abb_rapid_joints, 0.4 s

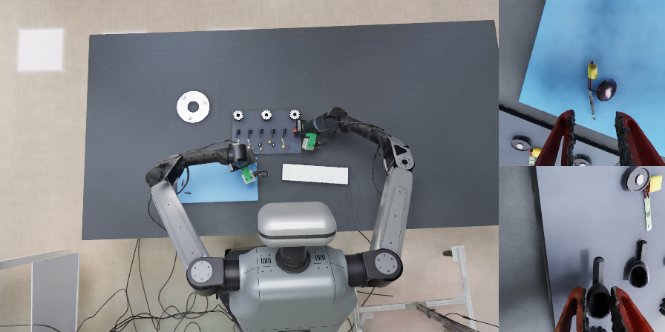R joints 20 152 -99 0 -53 -130, 503 -99 32, 2 49 -87, 2 87 49, 13. L joints -19 150 -66 24 85 75, 376 131 41, 1 -5 -100, -35 93 -5, 24. Camera 170 116 1482, 13 -1 -99, -4 -100 0
T_ROB_R: MoveAbsJ [19.8,151.6,-98.7,0.4,-53.5,-129.9], vmax, fine, tool0;
T_ROB_R: g_MoveTo 13.5;
T_ROB_L: MoveAbsJ [-19.1,150.4,-66.4,23.9,84.6,75.0], vmax, fine, tool0;
T_ROB_L: g_MoveTo 24.2;

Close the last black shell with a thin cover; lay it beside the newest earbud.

T_ROB_R: MoveAbsJ [19.6,152.4,-99.6,0.3,-53.5,-130.5], vmax, fine, tool0;
T_ROB_R: g_MoveTo 0.0;
T_ROB_L: MoveAbsJ [-18.5,152.9,-67.4,24.6,87.9,76.8], vmax, fine, tool0;
T_ROB_L: g_MoveTo 24.7;
